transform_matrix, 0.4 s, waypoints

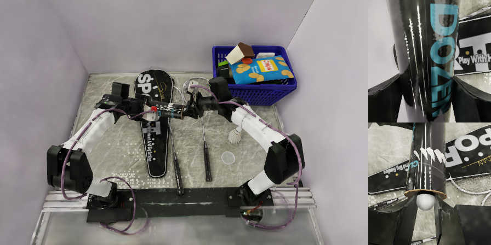R 325 -18 228, 22 89 -41, 97 -24 0, 23. L 376 158 188, 44 -62 -65, -75 14 -65, 65. Camera -173 8 949, 52 -3 -85, -2 -100 2
right matrix: 0.099 0.970 0.220 0.325 0.397 -0.241 0.886 -0.018 0.913 0.000 -0.409 0.228; gripper: 0.023
left matrix: -0.495 -0.749 0.441 0.376 -0.770 0.143 -0.622 0.158 0.403 -0.647 -0.647 0.188; gripper: 0.065

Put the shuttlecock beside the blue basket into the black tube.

right matrix: 0.123 0.966 0.229 0.326 0.413 -0.260 0.873 -0.020 0.902 -0.013 -0.431 0.223; gripper: 0.021
left matrix: -0.489 -0.746 0.451 0.378 -0.777 0.137 -0.615 0.159 0.397 -0.651 -0.647 0.189; gripper: 0.024
